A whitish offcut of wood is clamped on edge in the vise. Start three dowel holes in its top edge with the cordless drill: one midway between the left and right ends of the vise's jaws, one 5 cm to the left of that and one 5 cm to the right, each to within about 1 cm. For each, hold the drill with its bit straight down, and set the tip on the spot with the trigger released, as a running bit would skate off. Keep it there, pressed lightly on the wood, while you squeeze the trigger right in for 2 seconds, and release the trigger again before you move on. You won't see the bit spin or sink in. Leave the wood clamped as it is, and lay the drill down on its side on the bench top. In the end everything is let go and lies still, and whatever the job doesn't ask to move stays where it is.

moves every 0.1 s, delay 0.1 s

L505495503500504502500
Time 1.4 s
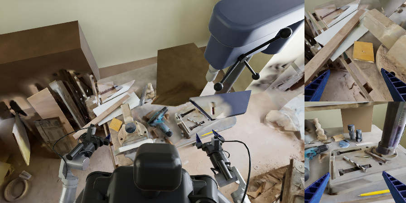C561 R576773347477525594597502524104e601727219 L416778349523558578596497473103e395750233

L510490505500507504500
L517483508500511506500
L521480510500514507500
L524477512500516508500
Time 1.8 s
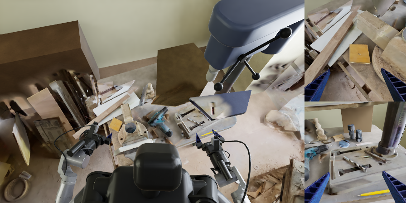C561 R576773347477525594597502524104e601727219 L420775350527560575594502465103e391748237

L526477512500517509500
L527479511500518510500
L528481511500518510500
L529483510501517509500
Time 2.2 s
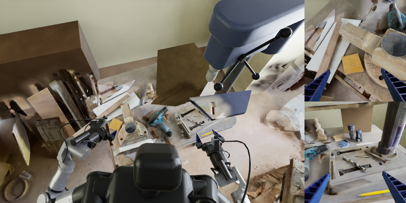C561 R576773347477525594597502524104e601727219 L432765355538565566579514441103e381740254

L529485509501517509500
L530488508500517509500
L530488508500517510500
L531490507501518510500
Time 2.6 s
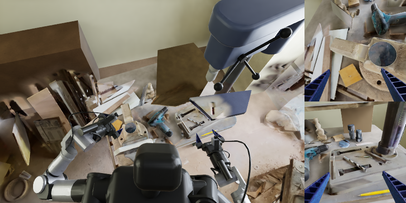C561 R576773347477525594597502524104e601727219 L444759358544570557560524424103e377732272

L531491506501518509500
L531493505500517509500
L531493505501517510500
L532493504501517510500
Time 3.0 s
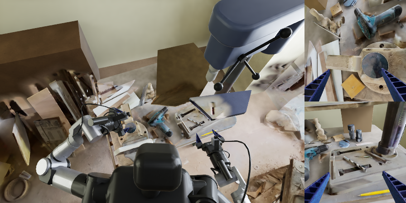C561 R576773347477525594597502524104e601727219 L457756360548575546535531412103e380726289

L533494503500517510500
L533495502500517510500
L533496502501517510500
L533497502501516510500
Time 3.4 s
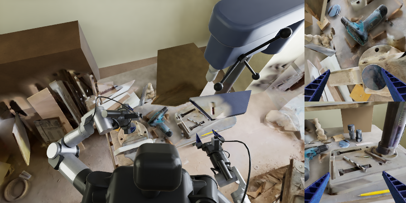C561 R576773347477525594597502524104e601727219 L470754360546582535507535407103e390722306

L533497502500516510500
L534498502500516511500
L534499502500516511500
L534502502501516511500e537478525
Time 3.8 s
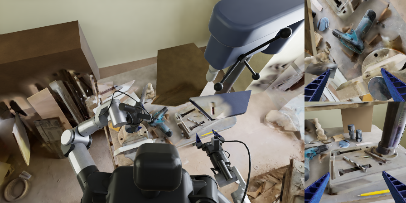C561 R576773347477525594597502524104e601727219 L484753360541588524480535409103e405718319

L533504502501515511500e537475521
L533508500500515512500
L533511498500514512500
L520508499500508508500
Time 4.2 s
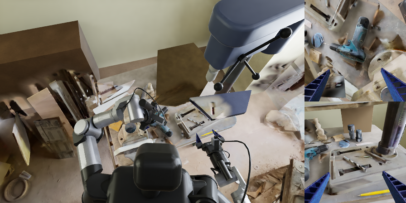C561 R576773347477525594597502524104e601727219 L498755359531594517454530416103e421711327

L517513498500507507500e521488505
L520521497500509509500e526488505
L522522496500509509500
L515526500500505507500
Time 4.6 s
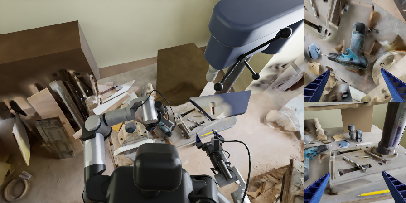C561 R576773347477525594597502524104e601727219 L507762358522597514441524423103e433708330

L510531503500503507500
L509534502500503507500
L506524502500502504500e514500500
L502520504499500503500e508499500
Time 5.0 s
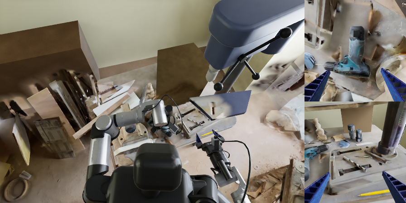C561 R576773347477525594597502524104e601727219 L512774358514598513434519427103e442711330

L499519507500499503500
L500520505
L499517503500500502500
L499512502
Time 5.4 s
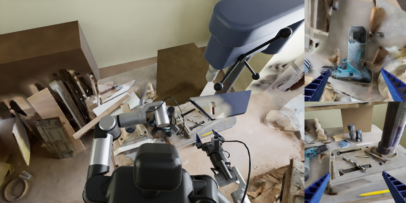C561 R576773347477525594597502524104e601727219 L513781360511599513434517427103e445712330

L500509502499499501500
L499509502
L499509502
L499508502500500501500e503496500
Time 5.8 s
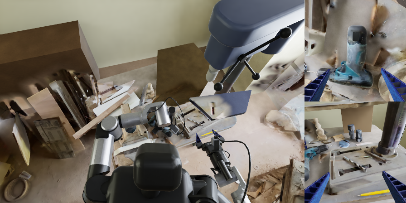C561 R576773347477525594597502524104e601727219 L513784360510599512435516426103e447713329

L499507501e503495500
L499504503
L498505503
L499504502500499501500
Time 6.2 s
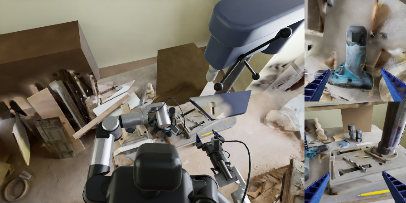C561 R576773347477525594597502524104e601727219 L513787361509599512434515426103e447712329

L499503501
hold
hold
hold
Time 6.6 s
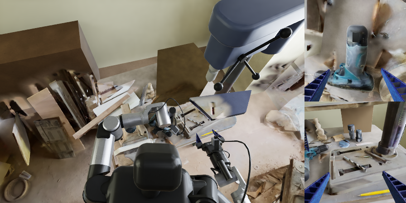C561 R576773347477525594597502524104e601727219 L513788361508599512435515426103e448713329

L500512500500504502486
L501523500499507503486
L503528498498504501480
L503528500499500500487
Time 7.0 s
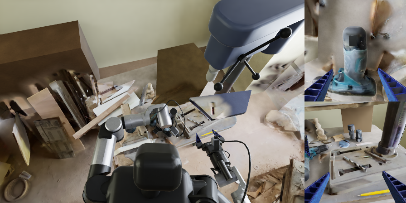C561 R576773347477525594597502524104e601727219 L513792361507599511430513430091e450715329

L502522500500500500487
L501516501500500500493
L500508501500500500464e503497500
L500503500500500500467e502495501
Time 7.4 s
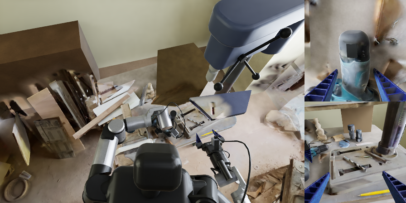C561 R576773347477525594597502524104e601727219 L514801361507599511430513430067e452719327

L499499501500500501480
L498500501500500500484
L498500501500500500484
L499500501500499500484
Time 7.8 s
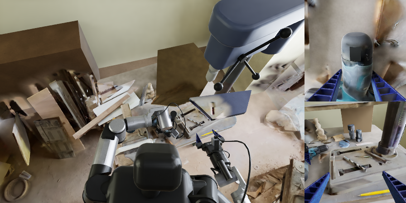C561 R576773347477525594597502524104e601727219 L514801361507599511430513430056e452718328

L502500494500498500490
L504499488500496500490
L508499480500496500490
L511499476500496500490
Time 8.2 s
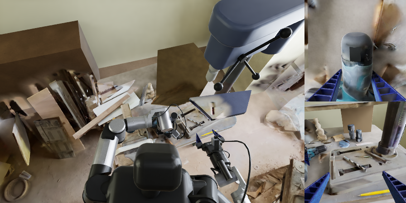C561 R576773347477525594597502524104e601727219 L515801359506599511434513426056e452718328

L512499475500496500490
L512500476500497500490
L510500481500498499490
L509500483499498499490
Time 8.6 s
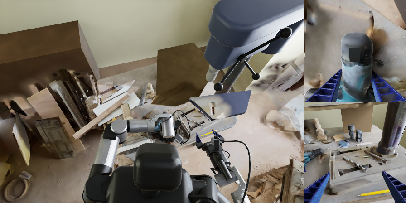C561 R576773347477525594597502524104e601727219 L518801350505599512439513422056e454718327

L506501489499499499529
L504501494499500500529
L503500497500501500522e502496500
L502500498500501500505
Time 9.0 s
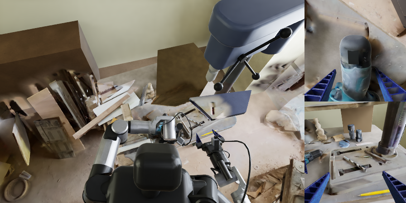C561 R576773347477525594597502524104e601727219 L519801347505599512440512421081e455718327

hold
hold
hold
L498497505498497500519
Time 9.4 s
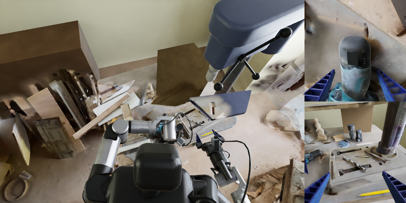C561 R576773347477525594597502524104e601727219 L519801347504599512440512421084e456718327

L495495512497493501519
L493493517497492502511
L495494514497493502500
L496495511498494501500
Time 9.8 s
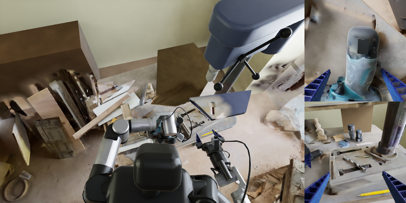C561 R576773347477525594597502524104e601727219 L517800351502600508446508416102e457717327

L497496508498496501500
L498497505
L499497505499498501500
L499497504499497501500
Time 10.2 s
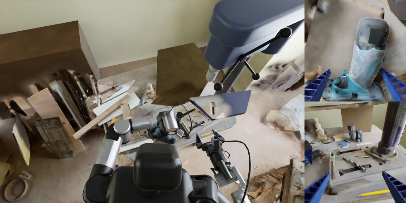C561 R576773347477525594597502524104e601727219 L516799354500600505450505413102e459716326

L499497505499497500500
L498497505499498500500
L498497505499498501500
L499497504499497501500
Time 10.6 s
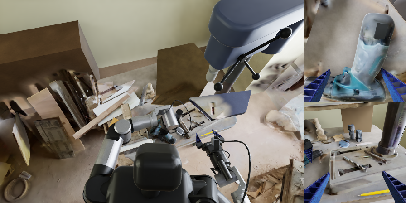C561 R576773347477525594597502524104e601727219 L515798356499600504453503412102e460716326

L500498502e503493500
Le501494501
L499499503
L499500502
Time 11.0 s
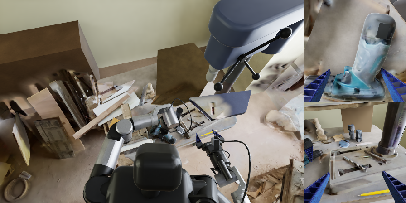C561 R576773347477525594597502524104e601727219 L515797356499600502455502411102e461714326

hold
hold
hold
L496505502
L494509504499499500500
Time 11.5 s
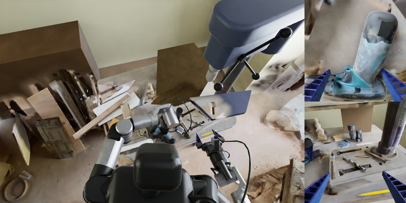C561 R576773347477525594597502524104e601727219 L515797356499600503455502411102e461714326

L492511505
L493510503
L494508502
L495507502
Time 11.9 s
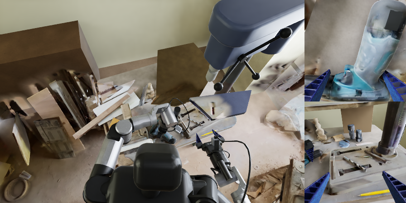C561 R576773347477525594597502524104e601727219 L513801358499600502456501410102e460716326

L496506501
L495504502
L495503502
L496503501
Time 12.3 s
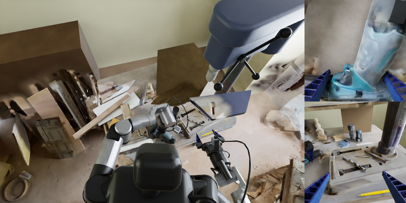C561 R576773347477525594597502524104e601727219 L511802359499600502456501410102e459717326

L497503501499500500469
L496502501499500500469
L496502501500499500481
L496501502500499500485
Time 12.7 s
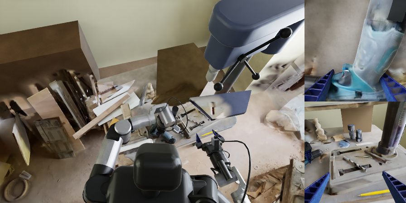C561 R576773347477525594597502524104e601727219 L511803359499600501456501410087e459717326

L497501502500500501485e500496501
L497501502500500501485
L496502502
L497502501
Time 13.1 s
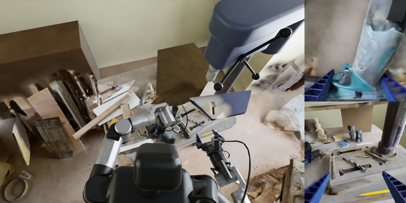C561 R576773347477525594597502524104e601727219 L511803359499600501456501410087e459716326

L497501501
L497501501
L497497501
L497493501
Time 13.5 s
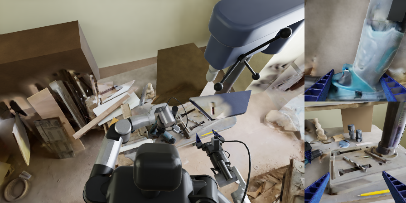C561 R576773347477525594597502524104e601727219 L511803359499600501456501410087e459716326

L501489498499496498490
L508486494499493496490
L513481489498490493490
L515477486496488492490
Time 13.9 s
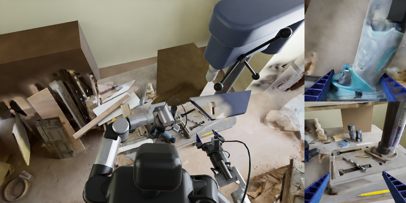C561 R576773347477525594597502524104e601727219 L510799357502600500464500407087e456715327

L516474484495487491490
L517472482495486490490
L518471479495486489490
L518471477494487489490
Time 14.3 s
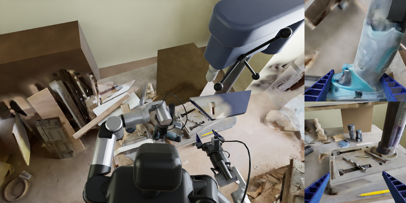C561 R576773347477525594597502524104e601727219 L515790351514599495484497401087e450712329

L513481483496493493490
L512480484495494493490
L513475479493490491490
L513478483495492492490
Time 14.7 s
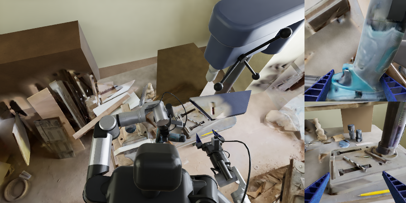C561 R576773347477525594597502524104e601727219 L519782343525596490498490401087e444710330

L511477482494494493490
L510472480492491491490
L510474483494493492490
R492501498499499503500 L508473484493494492490
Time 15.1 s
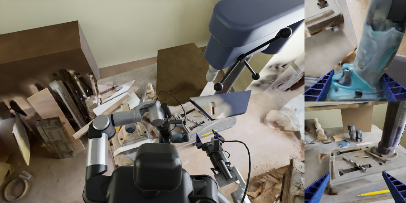C561 R576773347477525594597502524104e601727219 L522773337536592485509481402087e438709330

R484502496498498506500 L507467483491492491490e485503499
R483502496498497505500 L506470488493493492490e487503499
R478502496497496507500 L503470488492494492490
R470502494496495511500 L501465487490492492490
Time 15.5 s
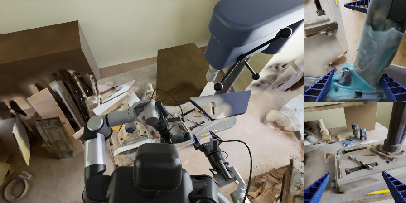C561 R571774346473526593596509526104e602726220 L523763331546587480517469406087e432710330

R473501495497496509500 L502468491492494492490
R471500495496496509500 L501469492492495492490
R465499495495495511500 L499466492491493492490
R467498496495495510500 L499467493492493492490
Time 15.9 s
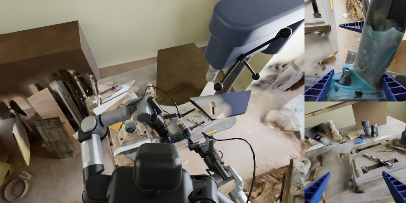C561 R559775344464526589592524531104e604726223 L522752328555580475523456413087e425709329

R468496496495495510500 L497468493491494492490
R464493497494494511500 L494467494489494492490
R466493497495494510500 L495467496491494493490e487504496
R467491498495494510500 L493469495491494493490e487506495
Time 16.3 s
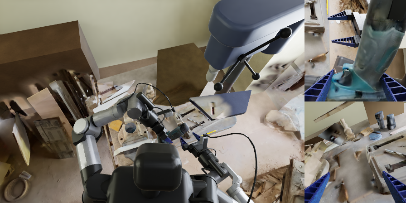C561 R546773343453526584585540535104e607726228 L519740327564571471527443422087e418709327

R465490497493494510500 L491468494490495492490
R467488498494495509500 L490470496490495492490
R467486498495495510500 L488471496490494492490
R466485498494494511500 L486471495489494492490
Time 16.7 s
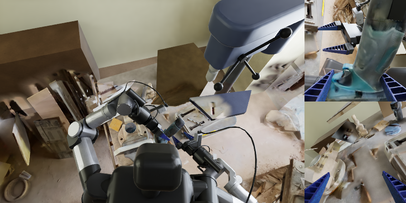C561 R533769342444526578576554536104e609728235 L514730325572561468528431433087e412711324

R469486498494494509500 L487472496490495492490
R470485498494494509500 L486473497489495492490
R468482497493494510500 L483473497488494492490
R471483498494494508500 L484476497490495493490
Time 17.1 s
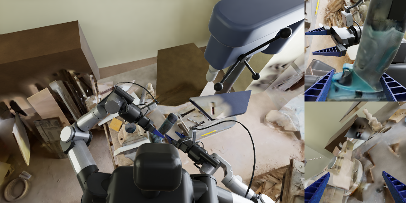C561 R520763342434524571564568536104e611730244 L507721324579550465527420447087e403713320

R472481498494494508500 L483477497490495493490
R471479498493494509500 L480476496488495492490
R473479498494495509500 L481478498489495493490
R475477498493495509500 L480481498489495493490
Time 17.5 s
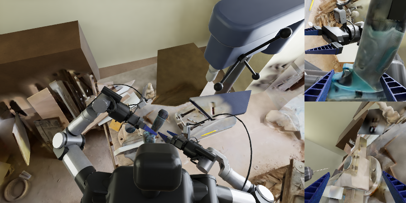C561 R509756342426522564552579533104e611733253 L498714324585539465525411461087e395715313

R474475498492494509500 L478482497488495492490
R477475498493494508500 L479484498489495493490
R479475497493495508500 L479486498489495493490
R479473497492495508500 L476487497488495492490e486512478
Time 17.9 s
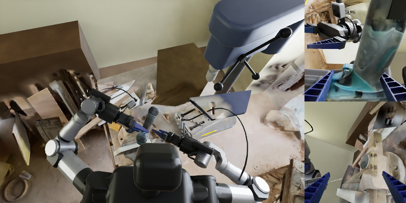C561 R499746341419518556538588527104e610735263 L489710323590527466520405477087e388717306

R480473497492495507500 L478490498489495493490e488512479
R480472496492495507500 L477492498489496493490
R480470494492495508500 L475493497488496493490
R483472494493495507500 L477495499489495493490
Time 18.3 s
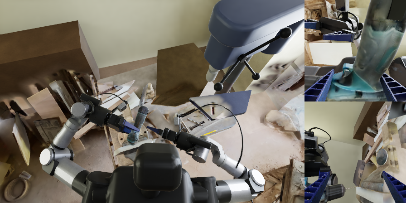C561 R491735339413515548526595517104e608736272 L479709322594516469515401494087e382721297

R483473492492495507500 L480496500490495493490
R482471491491495508500 L482497499490496494490
R484474491493495507500 L484496499492497495490
R485474489493495507500 L487495500494498495490e499510489
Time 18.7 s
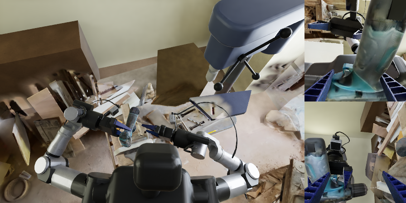C561 R484724335409511539514599506104e605738281 L471710322596507473509401508087e378723288

R485474487491495507500 L489495500495498495490e501512491
R486474487492495507500 L491495500496498495490
R492485492496497504500 L495494501497499496490
R494489493497498503500 L499492501498500497490
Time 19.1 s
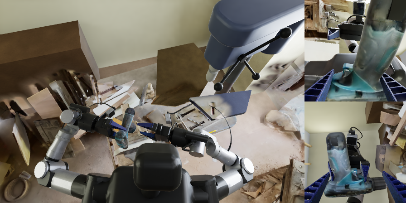C561 R478715331406506533505600496104e601739287 L466711322597503476506401514087e377726284

R493487491496498504500 L500492500
R493486491497497504500 L501492500
R494489493497498503500 L501492500e503507502
R496493496497499502500 L501492500e504508502
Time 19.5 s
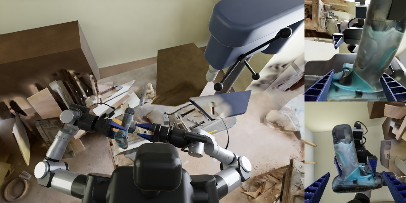C561 R476710328404503530500599490104e599740289 L466711322597502476506401516087e377727284

R497494495 L500495500
R497494495499498501500 L500497500
R497494496499498502500
R497495498
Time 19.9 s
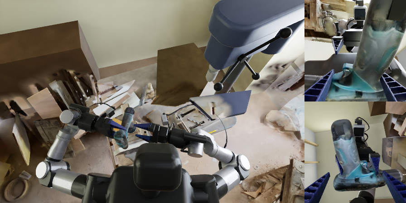C561 R474708326404501528498599488104e597740291 L466710322597500476504401516087e378728284

R497496498498500501500
R497496497498499501500
R498496496
R499498498
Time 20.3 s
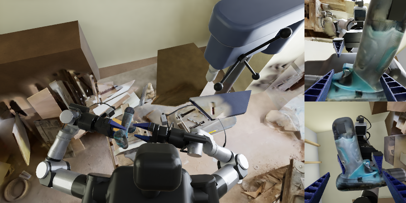C561 R473706326404500527496599485104e596741292 L466709322597500476504401516087e378728284

Le502505500
Le502505500
hold
hold
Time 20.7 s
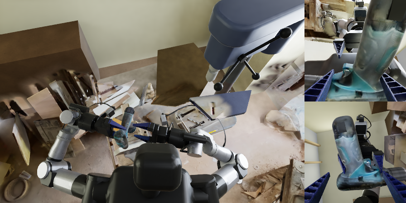C561 R473706326404500527496599484104e596741292 L466709322597500476504401516087e379729284

hold
L500502501
L500504502
L500505504501500500490
L501505503
L501505503
